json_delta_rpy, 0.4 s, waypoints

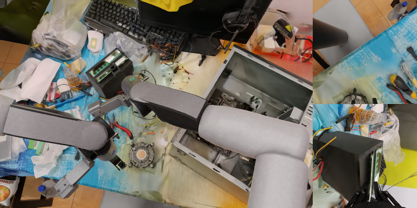R 527 179 171, 58 59 -56, 31 48 82, 11. L 238 100 109, -3 -6 -100, 55 83 -7, 35. Camera 163 -45 883, 35 7 -93, 20 -98 0

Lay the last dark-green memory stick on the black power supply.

{"right": {"position": {"x": -3.9, "y": -8.4, "z": 9.3}, "rotation": {"roll": 0.0, "pitch": 0.2, "yaw": 0.0}, "grip": 0.24}, "left": {"position": {"x": 0.1, "y": 0.0, "z": 0.0}, "rotation": {"roll": 0.0, "pitch": 0.0, "yaw": 0.1}, "grip": 0.51}}
